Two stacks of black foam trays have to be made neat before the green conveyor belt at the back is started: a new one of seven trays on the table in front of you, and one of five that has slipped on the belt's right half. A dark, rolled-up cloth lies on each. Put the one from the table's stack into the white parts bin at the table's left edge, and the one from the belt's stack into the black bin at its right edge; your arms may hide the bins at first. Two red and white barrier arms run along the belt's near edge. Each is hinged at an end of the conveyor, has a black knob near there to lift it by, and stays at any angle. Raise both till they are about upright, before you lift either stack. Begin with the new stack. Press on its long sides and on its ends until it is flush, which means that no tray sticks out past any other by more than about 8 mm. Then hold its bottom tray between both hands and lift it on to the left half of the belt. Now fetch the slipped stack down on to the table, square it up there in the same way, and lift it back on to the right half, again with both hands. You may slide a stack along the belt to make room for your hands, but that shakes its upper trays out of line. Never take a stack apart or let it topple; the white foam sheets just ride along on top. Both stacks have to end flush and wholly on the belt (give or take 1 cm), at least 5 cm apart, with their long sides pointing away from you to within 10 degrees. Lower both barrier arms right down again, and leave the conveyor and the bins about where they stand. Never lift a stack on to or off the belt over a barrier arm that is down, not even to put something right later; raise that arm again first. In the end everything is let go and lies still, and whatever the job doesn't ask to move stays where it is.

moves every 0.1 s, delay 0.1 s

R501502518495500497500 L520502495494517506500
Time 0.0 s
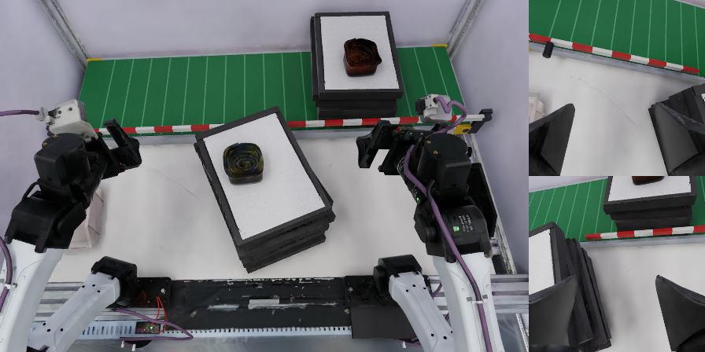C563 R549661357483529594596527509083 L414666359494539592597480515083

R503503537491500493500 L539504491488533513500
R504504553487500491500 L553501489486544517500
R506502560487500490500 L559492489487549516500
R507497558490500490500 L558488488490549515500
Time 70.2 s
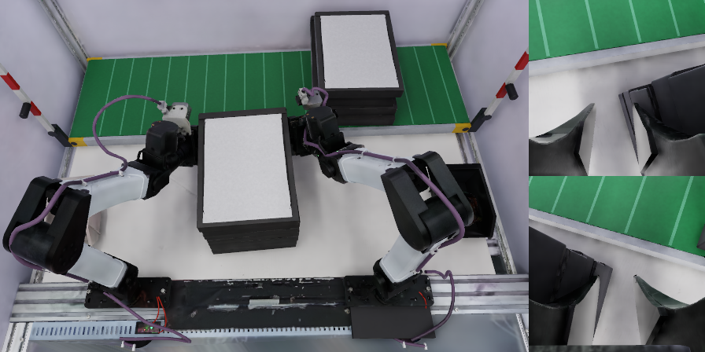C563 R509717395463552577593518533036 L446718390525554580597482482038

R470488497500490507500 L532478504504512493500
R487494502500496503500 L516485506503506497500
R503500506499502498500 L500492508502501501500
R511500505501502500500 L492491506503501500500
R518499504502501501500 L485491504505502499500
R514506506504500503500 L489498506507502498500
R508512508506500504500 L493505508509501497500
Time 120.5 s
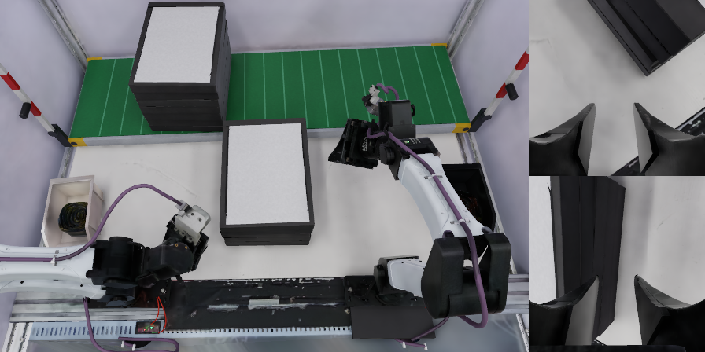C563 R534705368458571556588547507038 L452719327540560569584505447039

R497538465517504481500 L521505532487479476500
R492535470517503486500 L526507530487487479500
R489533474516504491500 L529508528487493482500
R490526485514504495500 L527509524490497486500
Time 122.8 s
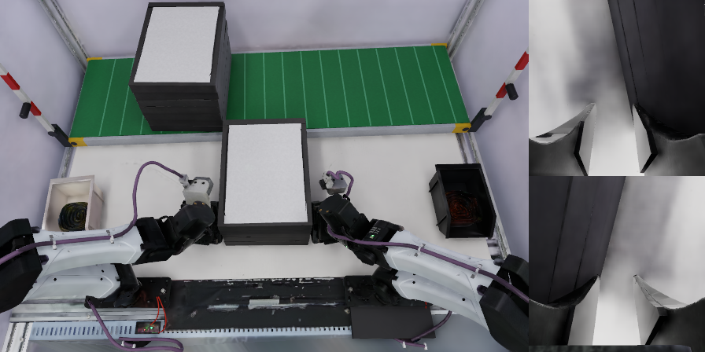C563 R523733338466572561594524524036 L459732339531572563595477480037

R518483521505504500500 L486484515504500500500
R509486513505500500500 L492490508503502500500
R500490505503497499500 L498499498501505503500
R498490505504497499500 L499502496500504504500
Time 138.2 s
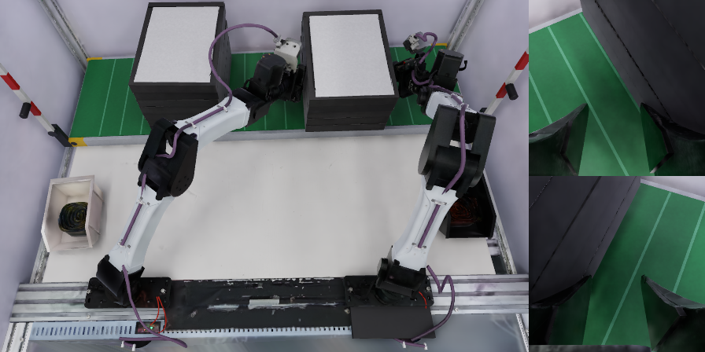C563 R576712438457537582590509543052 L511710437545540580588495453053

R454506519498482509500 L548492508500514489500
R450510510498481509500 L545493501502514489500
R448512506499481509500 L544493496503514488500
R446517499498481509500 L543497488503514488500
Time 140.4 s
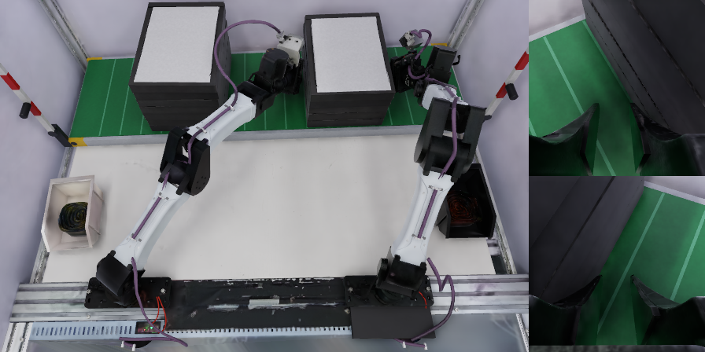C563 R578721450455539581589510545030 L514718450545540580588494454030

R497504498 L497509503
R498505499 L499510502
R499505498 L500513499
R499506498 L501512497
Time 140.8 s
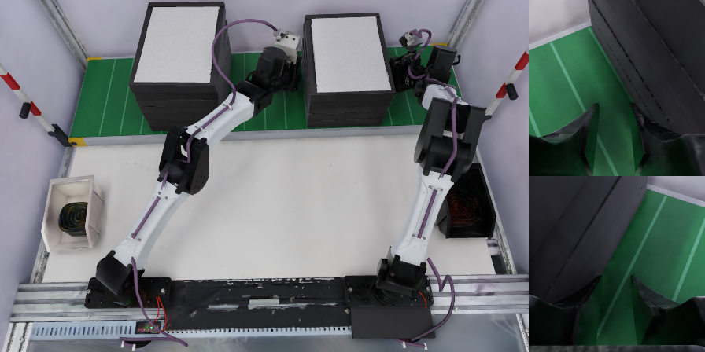C563 R578720450454538580588510546030 L513718451545538581589492454030

R500506498 L501507497
R500504499 L501502498
R500503500
R500503500
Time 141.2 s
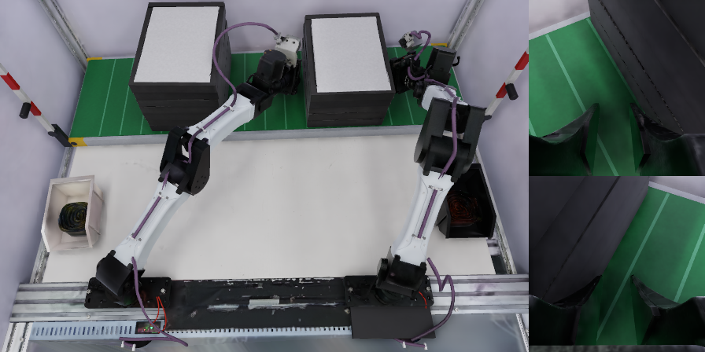C563 R577721449454538580588511546030 L513720451545540580589492455030

R500503500
R500502500
R500502500
R500502500
R501502500
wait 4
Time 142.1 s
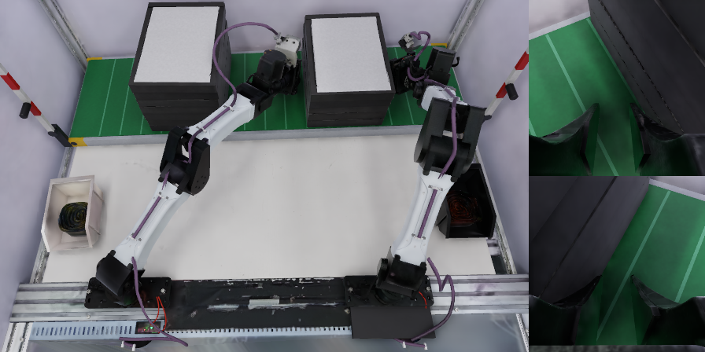C563 R577722449454538580588511546030 L513720451545540580589492455030

hold
R504492495500498500489 L499488496501498500489
R507485490499496501489 L498477492502496499489
R509476482500495500486 L498466482504495498487
R512467475502496500493 L502442477508495494494
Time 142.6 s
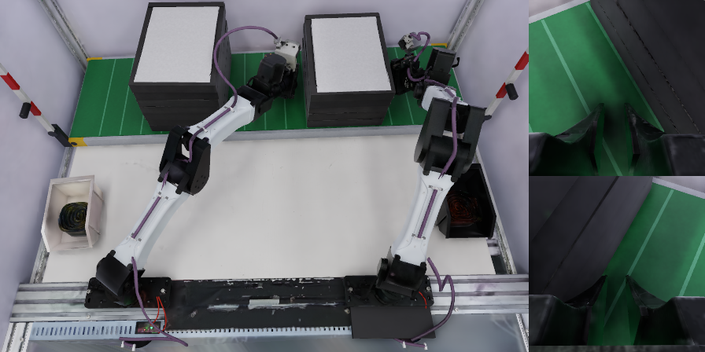C563 R577723448452539579587512548019 L511724449543543579589493456019

R512460462504497499495 L504438463509495493500
R508455450506497498500 L507434457511496491500
R503456437506497498500 L505441445511496492500
R502461431507497498500 L503447438510496492500
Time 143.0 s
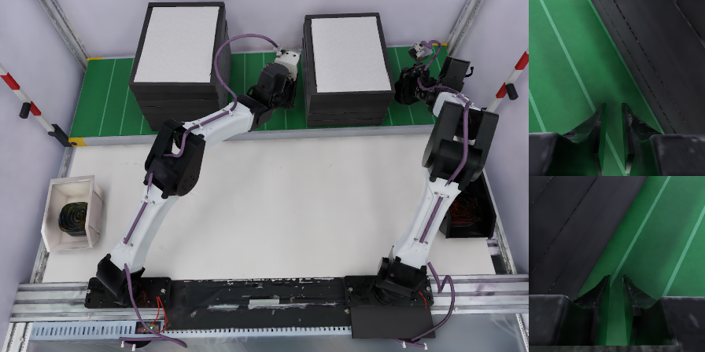C563 R581721438451541577587514548014 L511720438541545580590494457014

R504470429506498498500 L496457435508496494500
R506476430505500498500 L490464435506496495500
R511477442505503498500 L476468446504496497500
R513477451504505498500 L463470456502495498500
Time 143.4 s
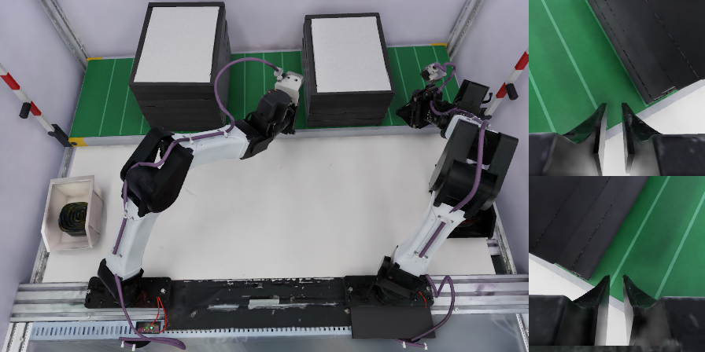C563 R583716415451540577587514548014 L511716414541545579590495456014

R518475468504507497500 L447468472501494499500
R521475479504509496500 L435468484501493500500
R522477485503510497500 L424469493501491501500
R523479487501512497500 L416474497500490502500
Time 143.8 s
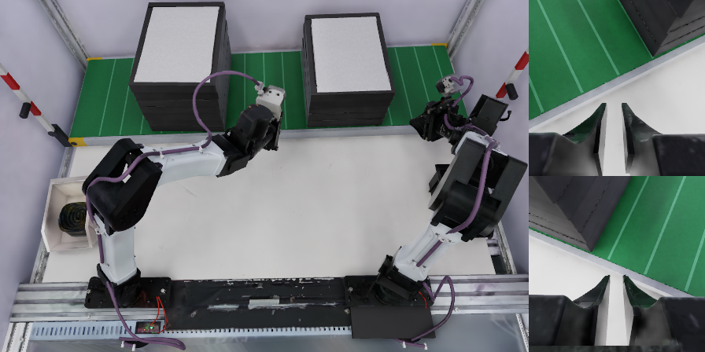C563 R589711403458539582590510542014 L499712399539547579590495458014

R526480488501514497500 L415479496499491503500
R528479489500515496500 L418482492498493504500
R528479488500515497500 L420483491499494505500
R529479488500516497500 L420485490499494505500
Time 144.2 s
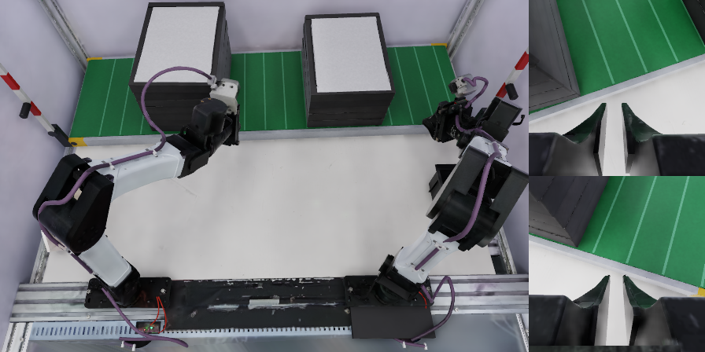C563 R596706400469539587595506532014 L469704399528548583595496471014

R529479488500516497505 L420486489500493505505
R529479488501517497505 L421488489500493505505
R529478487501517497509 L422488488501493505508
R530478487501517498505 L423489488501493505505
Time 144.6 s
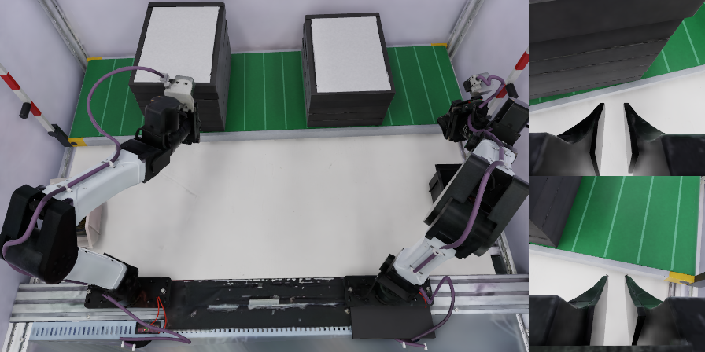C563 R605702398481539590598502519019 L444698397517548586598498481019

R530477487502517497508 L423490487501492505508
R530477487502517497505 L424490486502492505505
R529476487502517497508 L425491484502492505507
R530474487503517496505 L426491483502492505500
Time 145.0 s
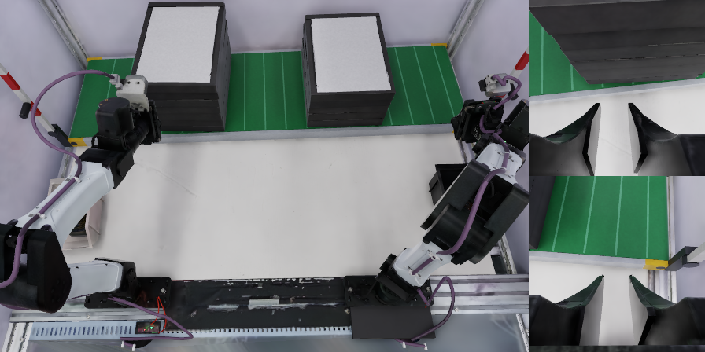C563 R613699395494539592600499506027 L418693394504545589600500495028

R531473487503517496507 L427490482503491505507
R531472487504517495505 L429489482504491506505
R532470489504517495508 L429489483504491506508
R533467491505517494505 L429487485505492506505
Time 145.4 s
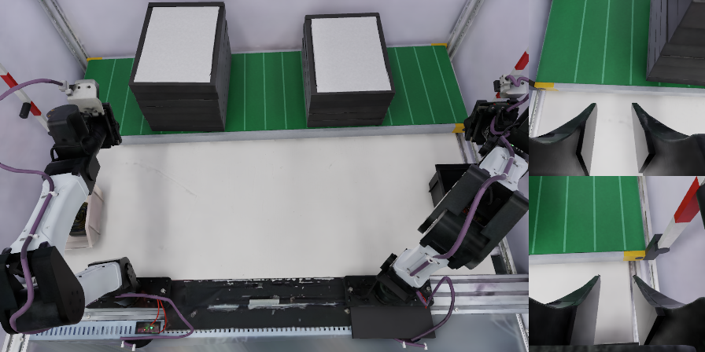C563 R620696392507539592600497494035 L392689390489541591599504511036

R534464494506517493507 L427484490505492507507
R536460496507517493505 L427478495507492508500
R536458502508516492500 L430474505508493509500
R535459506508515493500 L431468513510493510500
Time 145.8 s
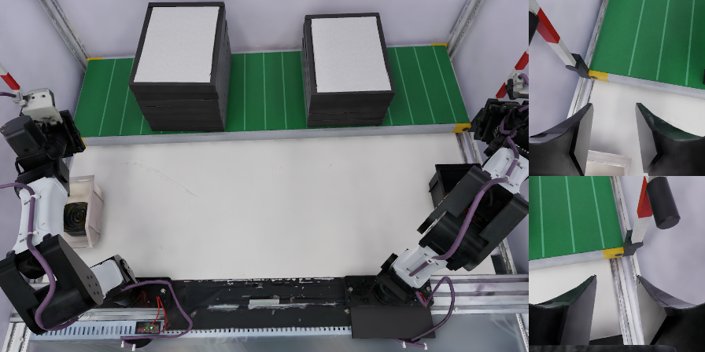C563 R627693390519538590598494481043 L368689384474540588596506526043

R531465514508513494500 L441468522510495510500
R528474520506511495500 L450471526509496510500
R521485529504508497500 L467479533506499507500
R513490536503505498500 L479484537504501506500
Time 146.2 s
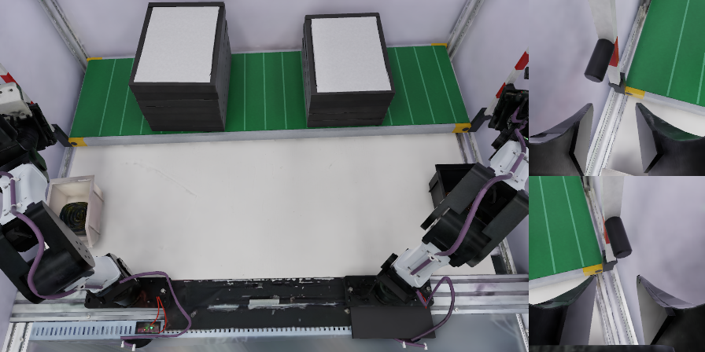C563 R636687393529533590596491472043 L351687388466536587594508534043

R507488529504503498500 L487484529504501505500
R505484517504503498500 L492483518504500505500
R507482506505504498500 L496481509505500506500
R508480503505504498500 L495479507505500506500
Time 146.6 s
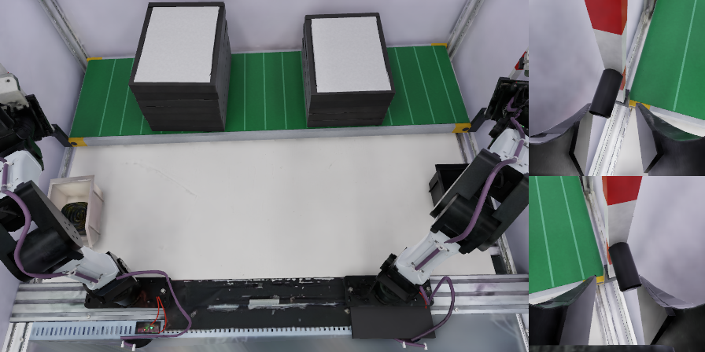C563 R636689401529535589596491473043 L348688394466537587594508533043

R508480503505504498500 L495479507505500506500
R507480503504504498500 L495480506505500505500
R506482503504503498500 L495482506504500505500
R504487501503502498500 L497486504503500504500
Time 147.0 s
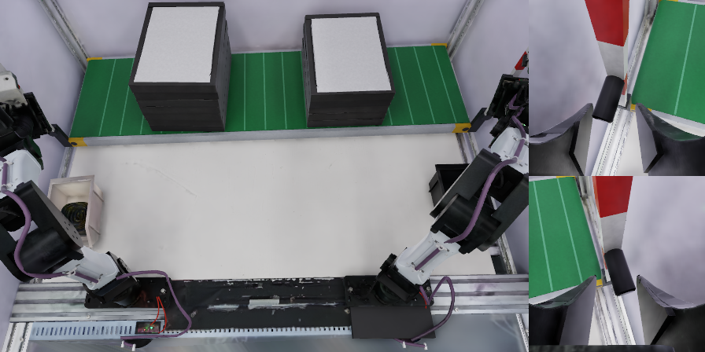C563 R637687401531532590595491471043 L347686395465534587594510533043

R501494500 L499493502
R500497499
R499498499
R499499499
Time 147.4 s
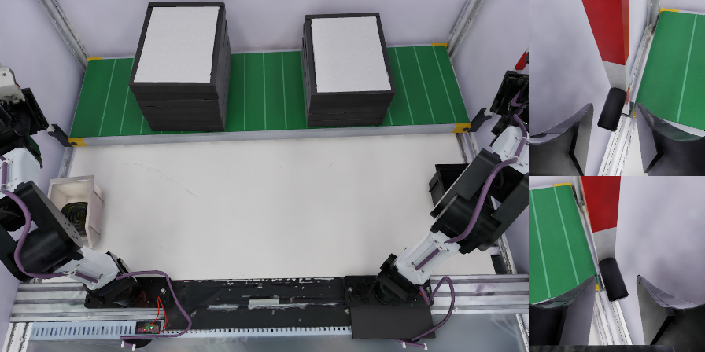C563 R638685402532530590595490469043 L346683396464531588593512534043

R499499499
R499499499
hold
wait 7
R500502499499501500460 L500501499500499499460
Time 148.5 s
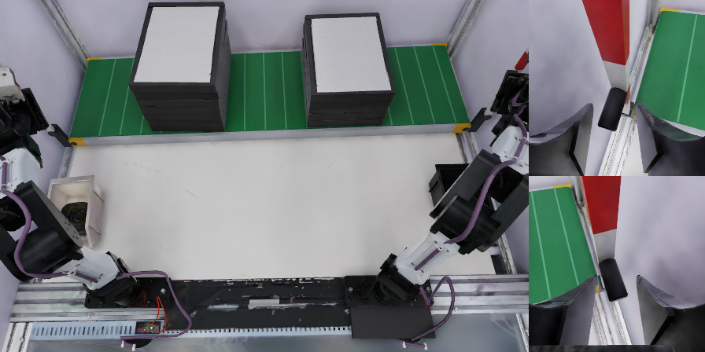C563 R638684402533530590595490469043 L346683396464531588593512534043

R500502499499501501460 L499501498500499499460
R486506500499500502469 L514506499499500498470
R473510500499500503477 L530511500499501495477
R458519500498499504477 L545520500498501494477
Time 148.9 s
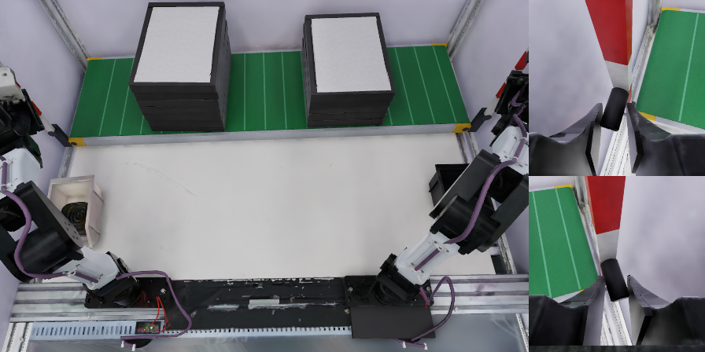C563 R637684402532529590595489470024 L347683396464531588593514533024

R448526499497499506477 L554528499497501493477
R450533498497500506490 L552534499498500494490
R454537498497502505490 L546538498498499496490
R461541498497503504490 L538540498499498497490
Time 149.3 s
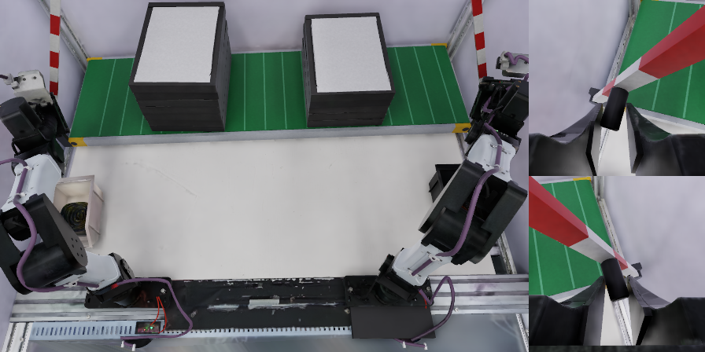C563 R623689402531530590595489471023 L362688397466534588594513531023

R467542497498503503490 L532541497500497498490
R473542497498503502490 L525541497501496498490
R478542497499504502490 L522542497501496498490
R483542498499504503490 L517542497501496497490
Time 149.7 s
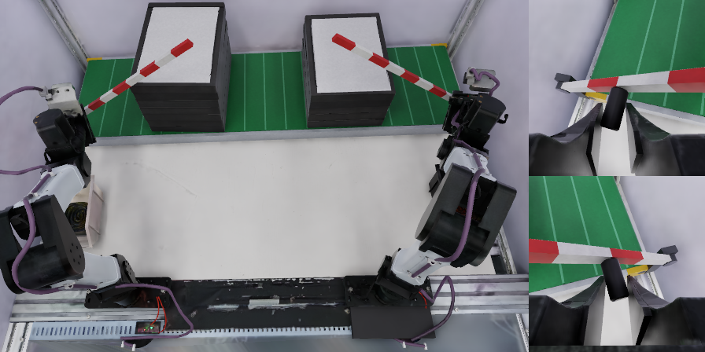C563 R612699401530531590595488472023 L372698396466534588594515530023

R485544499499503503490 L515542497501497496490
R488543499498503504490 L511540497501497496490
R490542498498503505490 L509539496500497495490
R493539497497503505490 L507536495500497495490
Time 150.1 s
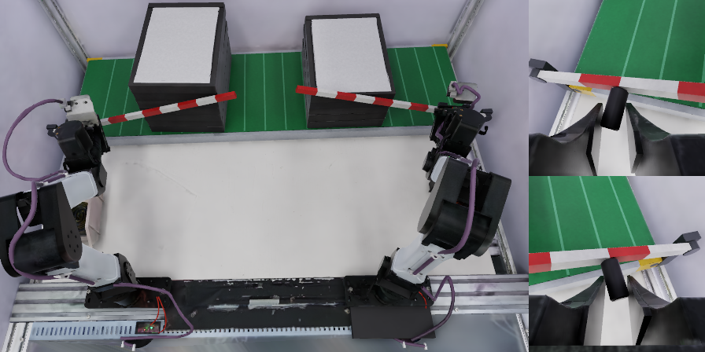C563 R608708400531530590595486472023 L376708396466533588594517530023

R494538497497503506490 L505533494499497495490
R495536495495503506490 L505531492497497495490
R494536493494503507490 L504531490495497494490
R494535491492503508490 L505531488493497494490
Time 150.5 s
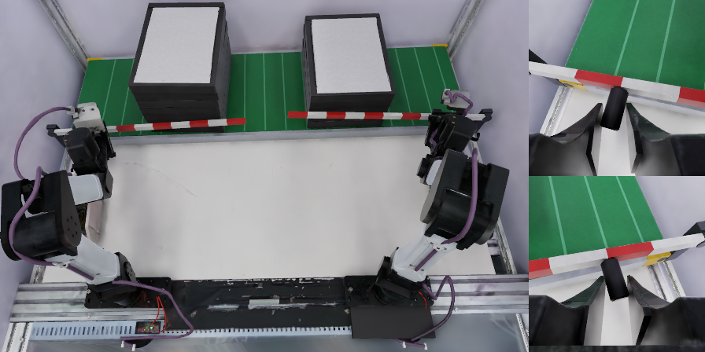C563 R608714400531530590595486472023 L377714396466533588594517530023

R493537489491503508490 L506534485492497493490
R494534490492503508490 L505530487493497493490
R494531492493503507490 L505527488494497494490
R497518497497503505490 L503513494499497495490
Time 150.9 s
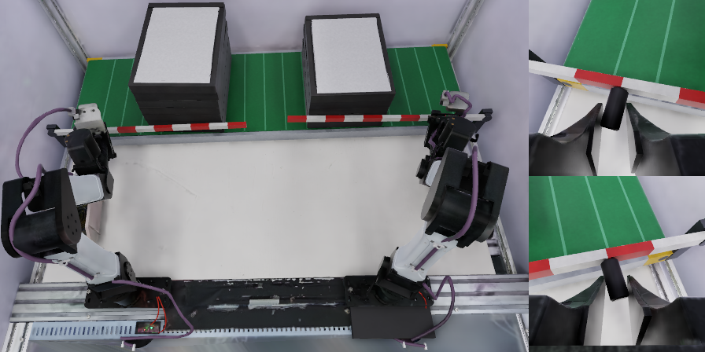C563 R608715400531530590595486472023 L377715396466533588594517530023

R499505502501503503490 L501500501504497496490
R499506502501503503490 L501500501504497496490
R499506502501503504490 L501501500504497496490
R499506501501503504490 L501501500504497496490
R499506501501503504490 L502501500504497496490
R499506501501503504490 L501501500504497496490
R499506501501503503490 L501501500504497496490
R499506501501503503490 L501501500504497496490
R499506501501503503490 L502501500503497496490
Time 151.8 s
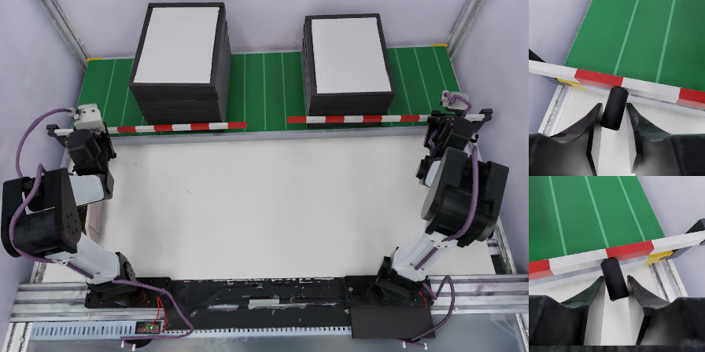C563 R608715400532530590595486471023 L377715396466533588594516530023

R499504501501502503490 L501501500502497497490
R499502501 L501501500501498497490
hold
hold
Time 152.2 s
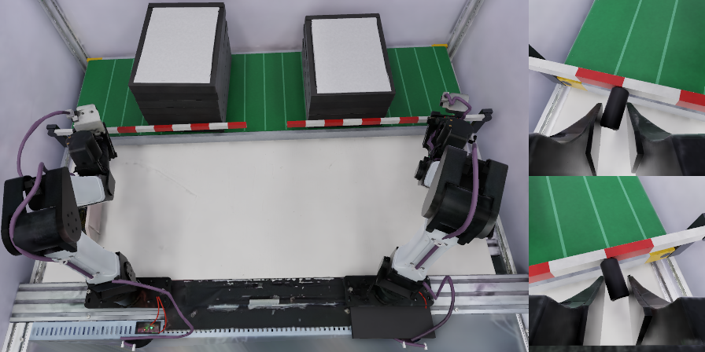C563 R608716400533530590594488469023 L377715396464531588593514533024

hold
hold
hold
hold
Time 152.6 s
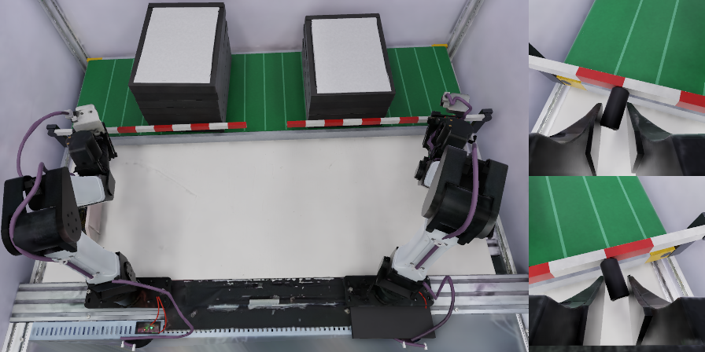C563 R608716400533530589594489469024 L377715396464531588593512534024

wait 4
R499501501499500500508 L501501501500501501508
hold
R499500501499499500519 L501501500499501501519
R498500501499497499518 L501502500498502501518
R496500487497496498516 L502503485496503502515
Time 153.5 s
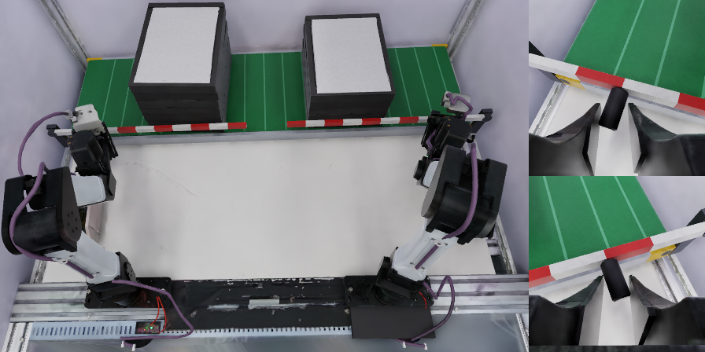C563 R607716400535530589594492466034 L377715397463531588593510536034

R496501473496496498500 L501505469494502502500
R491498460495496499500 L505502455492501502500
R488491453495497499500 L508497450492500502500
R487484453494497499500 L509492451491499502500
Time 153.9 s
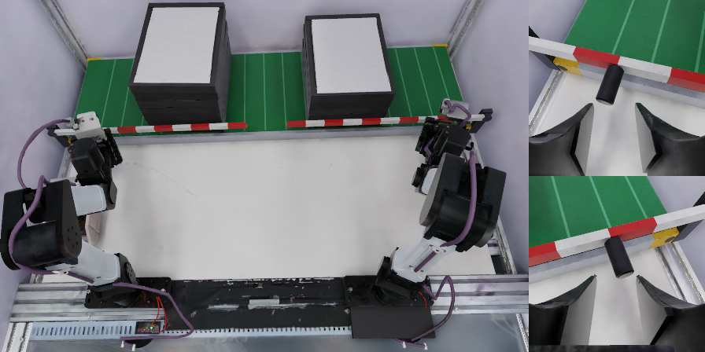C563 R605718396533532589594493467042 L380715391465532588594509534042

R486487456493497499500 L509497453488499502500
R488498465491497500500 L507507461486499501500
R487493467493497499500 L509497466491499502500
R486483468496497497500 L512486469495500503500
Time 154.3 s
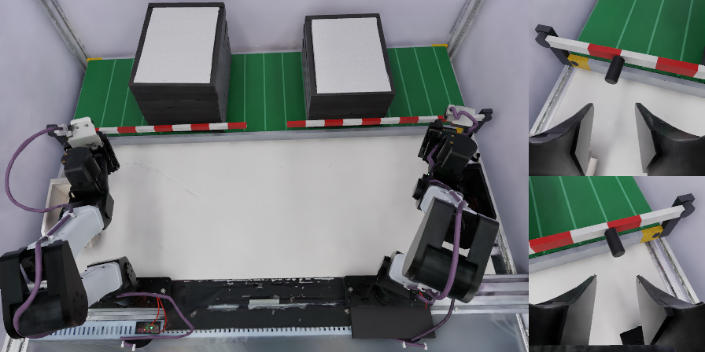C563 R601706385534528590594493467042 L384704380465529589594509534042

R489486473496497497500 L510489474496500503500
R493493481496498497500 L502497481495499503500
R497513489492498499500 L495515487490497502500
R498524491489498501500 L494523490488498502500
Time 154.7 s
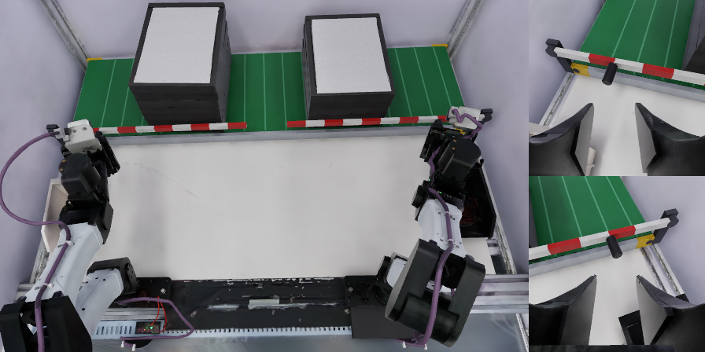C563 R599697380535522591594492466042 L388695376467522592594507533042

R499519492491498500500 L494518491490498502500
R499514492493498499500 L494511492493498503500
R499511494494498499500 L495507494495499503500
R500508495496498499500 L497504496496500503500
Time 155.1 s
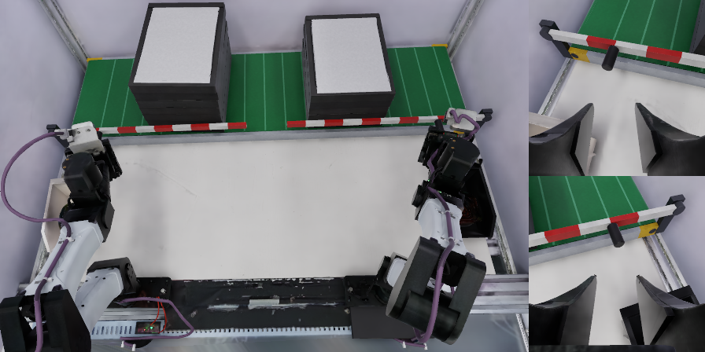C563 R598701379534528590594491468042 L388701374466530589594509533042

R500504496 L497501498498500503500
R500501498 L498500499
L498498500
R500497501 L499498500
